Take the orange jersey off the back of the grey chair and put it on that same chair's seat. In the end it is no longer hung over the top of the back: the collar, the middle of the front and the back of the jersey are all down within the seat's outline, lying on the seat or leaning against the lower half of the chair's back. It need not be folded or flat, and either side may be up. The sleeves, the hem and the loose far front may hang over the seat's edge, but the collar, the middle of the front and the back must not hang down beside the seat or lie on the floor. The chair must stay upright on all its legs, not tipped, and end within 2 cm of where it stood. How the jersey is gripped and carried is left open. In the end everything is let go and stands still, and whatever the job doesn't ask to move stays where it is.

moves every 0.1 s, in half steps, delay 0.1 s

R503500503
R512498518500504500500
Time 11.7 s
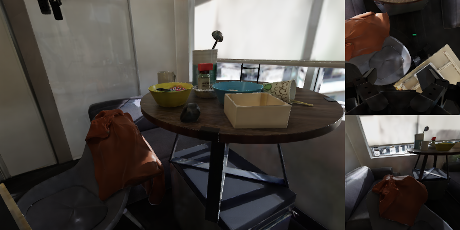C521 R417474394502600501524500403085

R522498538500508500500
R536498562500512500500
R543502585499514502500
R549510610501518503500
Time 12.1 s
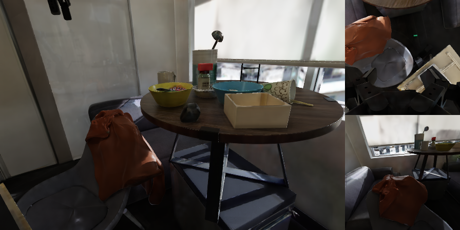C521 R424474407502600501517501401085

R552520633501520503500
R550536656502522501500
R541552676499524502500
R529574695499528502500
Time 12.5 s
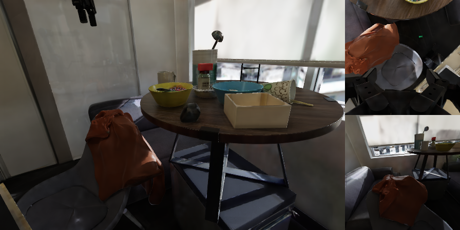C521 R432479431502600502505502400085

R513594710499528502500
R491618720499530502500
R468640722499530502500
R443664720499530502500
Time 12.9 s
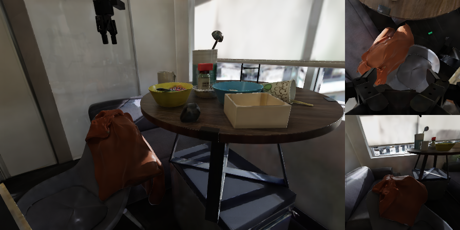C521 R432498470501600501486501401085

R421680710499528502500
R400694694499528502500
R381702672497528501500
R367706649497526501500
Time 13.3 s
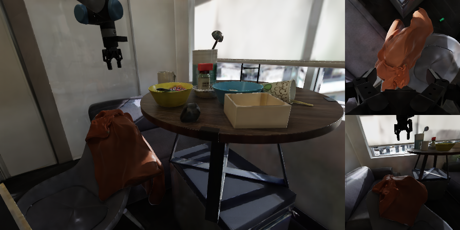C521 R416531506501600501468501405085

R361704624497524501500
R364696599499522502500
R368680574499522502500
R382658552499518502500
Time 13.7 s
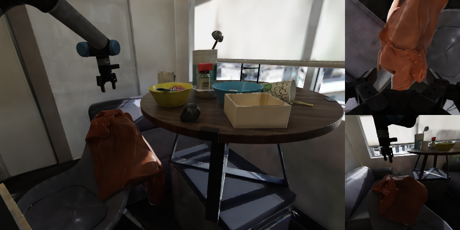C521 R389569527500600501453501412085

R399634534497514501500
R425600521497510501500
R452564509498506499500
R479530502
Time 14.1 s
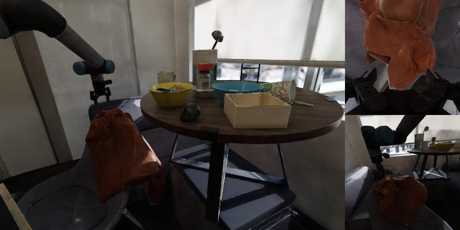C521 R377585532500600500448500415085

R493514497
R497508497
R497508497
R498508495
R498508495
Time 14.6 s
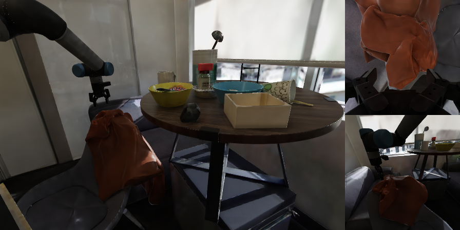C521 R376586532500600500448500415085

R497506497
R499504497
hold
hold
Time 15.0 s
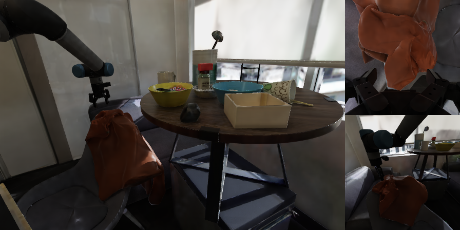C521 R376586531500600500448500414085

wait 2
R501512503
R500522504
R501532507501502503500
R502532505
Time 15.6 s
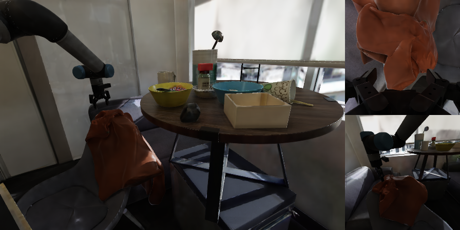C521 R376590532500600500448499415085

R503532508
R504528506
R502526505
R501526503
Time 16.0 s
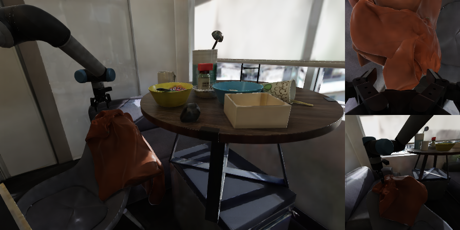C521 R376596532499600500447499415085

R501524503
R501522503
R501520503
R501518503
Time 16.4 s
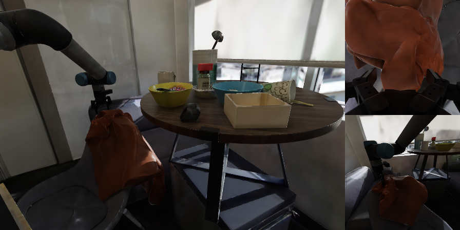C521 R376600532499600500447499415085

R501516503
R501514503
R501510503
R501508503
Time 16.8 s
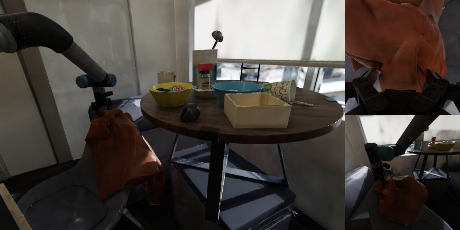C521 R376602532499600500447499415085

R501508503
R501506503
R501502503500502500460
R501500503500502500460
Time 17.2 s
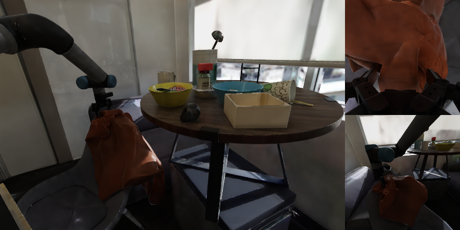C521 R376603532499600500447499415083

R501500503501502498460
R502496496501500498460
R502498501501500498460
R502494496500500500460
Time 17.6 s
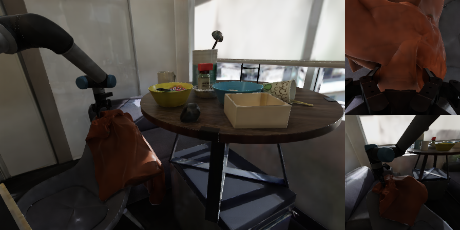C521 R376603532500600499447499415070

R502498501500500500460
hold
hold
hold
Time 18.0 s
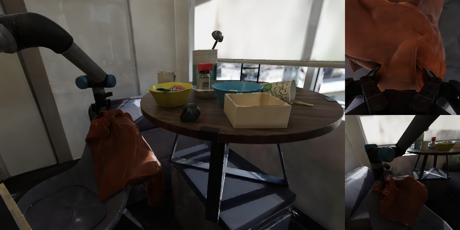C521 R376603532500600499447499415070

hold
R502486501
R502474501
R502462501
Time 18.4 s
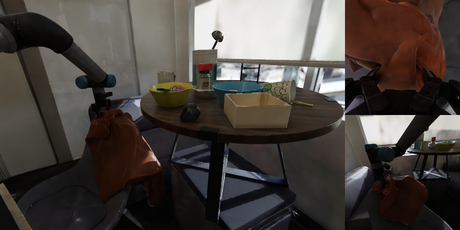C521 R376601531500600499447499415070

R501470503
R500480504
R499488506
R499488506
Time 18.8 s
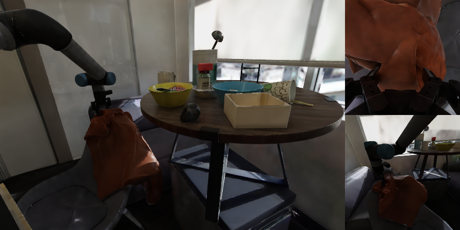C521 R377599531500600499447499415070

R499490506
R500492504
R500492504
R500494504
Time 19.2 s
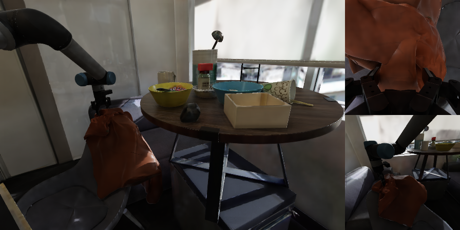C521 R377598531500600499447499415069

R500494504
R498496504
R498496504
R498496504
R498496504
R498496504
R498496504
R498496504
R498496504
R499496502
R499496502
R499498502
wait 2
R489472500502500496490
R466406493505500489490
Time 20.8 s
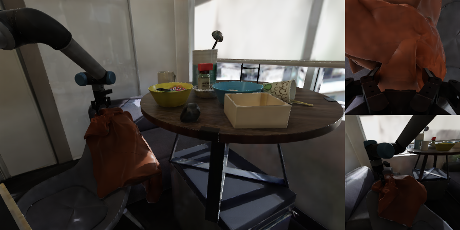C521 R376595531501600499447500415069

R437326478509500480490
R414276461513500475490
R417288445513502475490
R442352450508502482490
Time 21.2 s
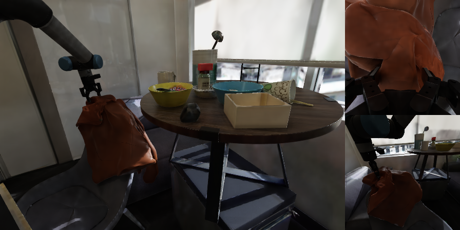C521 R363559525515599507448514416067

R474432471504502491490
R494486489
R500508496
R501508494
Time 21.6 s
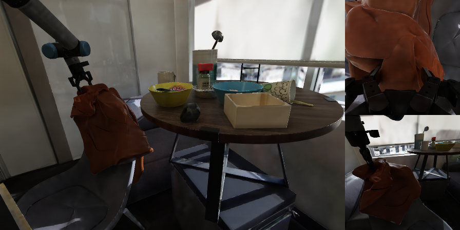C521 R361553523518598509448517416067

R501508494
R501510494
R502506496
R502506496
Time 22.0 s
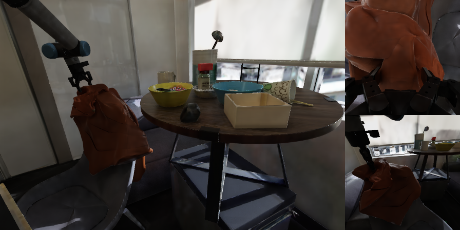C521 R361554523518598508448517416067

R502506496
R501506498
R501504498
hold
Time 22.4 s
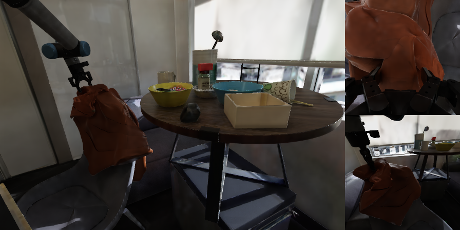C521 R361554522518598508448517416067

R496514498
R485546495502500495490
R469590486508500488490
R453628472514500484490
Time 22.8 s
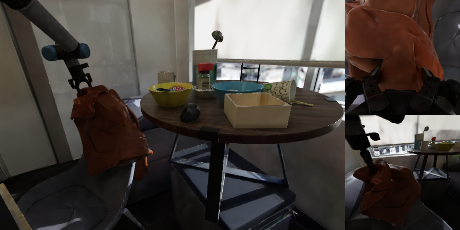C521 R358561522521597510448520417066

R445646458516500483490
R440650443517500481490
R443640431517502481490
R450620427518502484490
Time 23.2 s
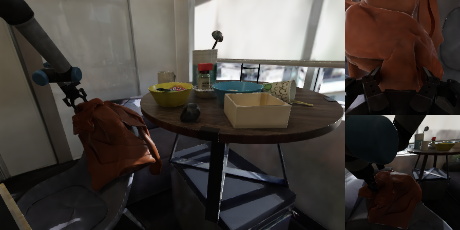C521 R347589511533592522451536421066

R462592433514502489490
R476558452510500493490
R490530474
R496514489
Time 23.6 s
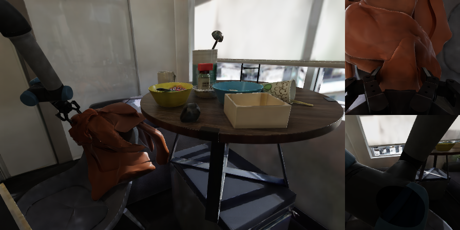C521 R343597504537589527452543424064

R500508496
R500508496
R500506496
R500506496
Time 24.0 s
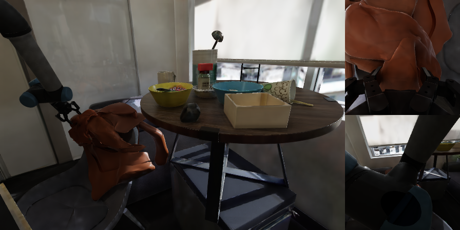C521 R343598504537589527452543424064

R500504496
R499504497
hold
hold
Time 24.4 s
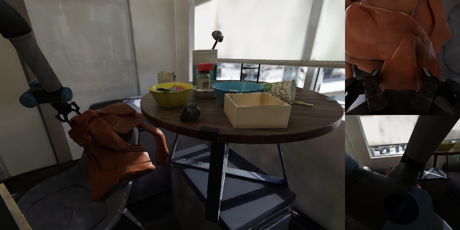C521 R343598504537589527452543423064

hold
hold
R470532480495500502490
R392610419486500507490
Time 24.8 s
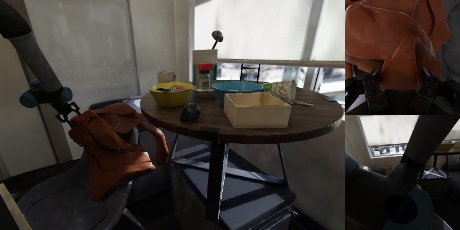C521 R340602501536590525452541422064

R303708328475500511490
R343664357482500510490
R339686307477504507490
R351694260474506504460
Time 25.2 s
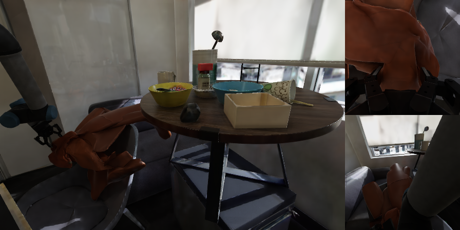C521 R311635471532594512450528418061

R370672286477504503460
R419628314481504498460
R456582373488504497490
R462568393490504498490
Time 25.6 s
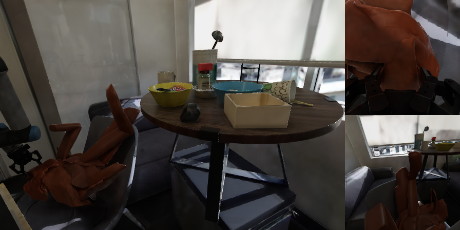C521 R296659438533594500448518416061

R489516475
R496498505
R496498505
R496498505
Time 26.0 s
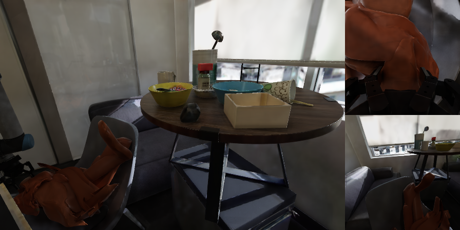C521 R295661434534594498448517416061

R496498505
R498498504
R498498504
R498498504
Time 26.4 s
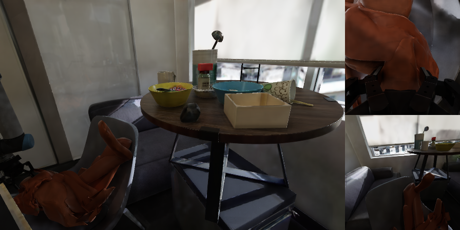C521 R295661434533594499448517417061

hold
hold
R495508498
R492520494
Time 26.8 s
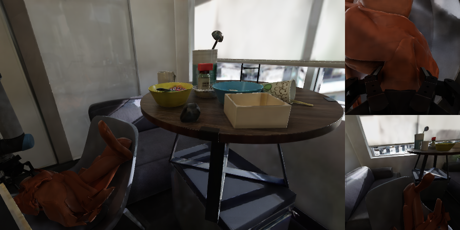C521 R295661435533594499447517417061

R489530491498500499490
R492534490
R491534487
R495530487496500498490
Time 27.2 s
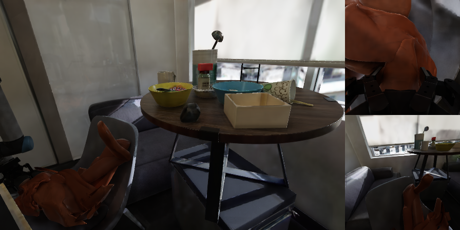C521 R292666434533594499448517417061

R498528486
R498528486
R498528486
R497526488
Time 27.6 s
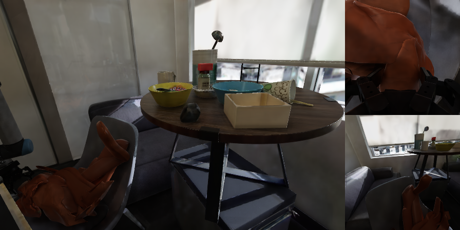C521 R290670433534594498448517416061

R500518489498500499524
R502512490498500499524
R504506491498500499524
R505506494498500499518
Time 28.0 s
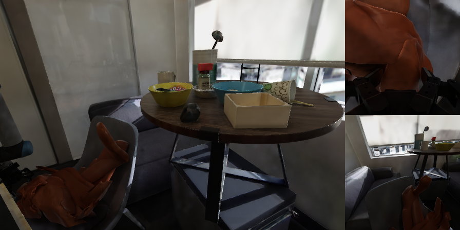C521 R290671432534594498448517416078

R504504495498500499506
R503502497
hold
hold
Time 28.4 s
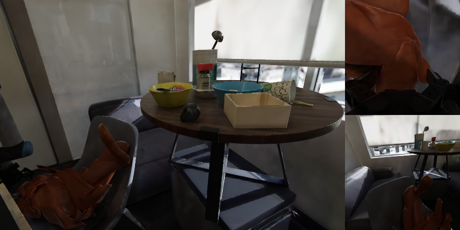C521 R291672432534594497448516416085

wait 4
R496490498
R492478499
R488468501
R484464506
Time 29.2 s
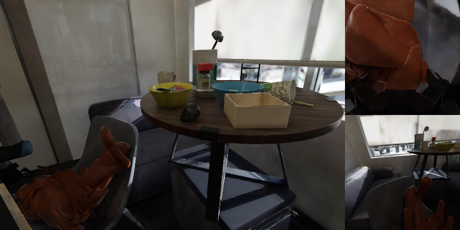C521 R290669431534594496448516416085

R483462508
R481462507
R481460507
R483472508
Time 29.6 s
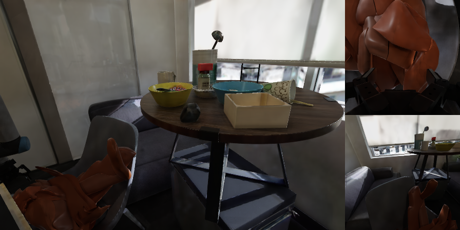C521 R289664431534594496448516416085

R488482508
R492492507
R493492506
R492492507
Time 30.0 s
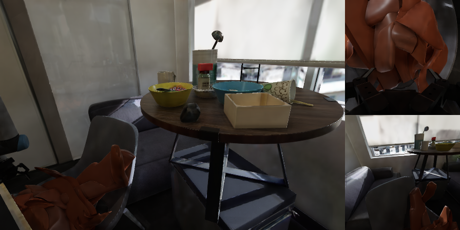C521 R288663431534594496448516416085

R492492507
R493494506
R496496505
R497498503
hold
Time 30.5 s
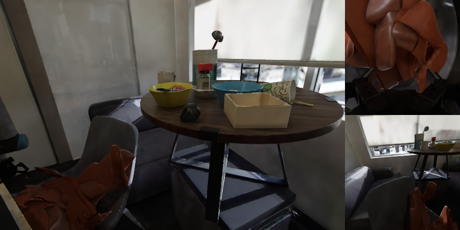C521 R287662432534594497448516416085

R504484511
R522446534499500508500
R550392564496500518500
R580344586495500526500
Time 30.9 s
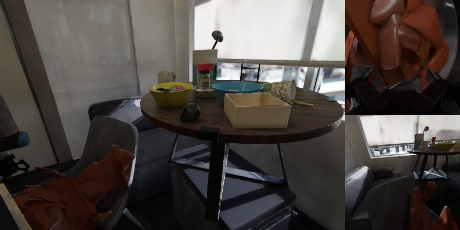C521 R292650439528596495447511416085

R604312591497500531500
R622300579500500533500
R630306558505498533500
R621326537507498527500
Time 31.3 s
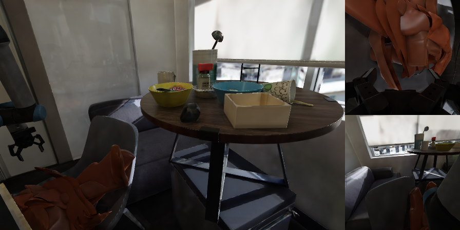C521 R314615452508600496446501416085

R599362518508496521500
R564412505507498514500
R530462501504498506500
R508494497
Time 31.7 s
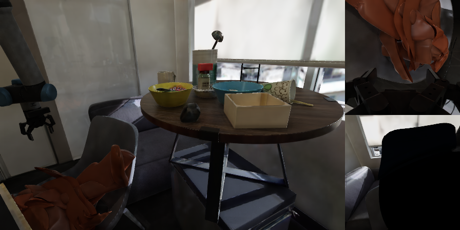C521 R324600454500600500447500415085

hold
R501504498
R501504498
R502504496
R502504496
R502502496
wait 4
R515492505
R556464516496500500500
R613422527490500502500
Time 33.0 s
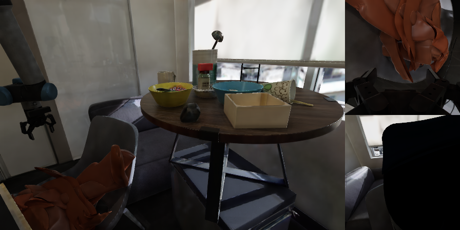C521 R330597455500600498447498415085

R662384529488500503500
R692362516488500508500
R697356496490500508500
R682364476491502511500
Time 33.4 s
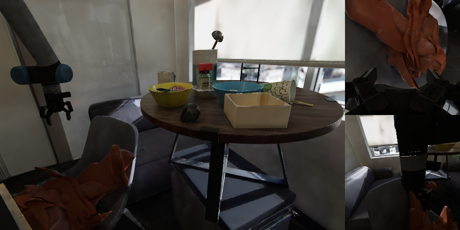C521 R363574456495599490448489416085

R644386468493502510500
R591424473497500507500
R539462487
R508488497
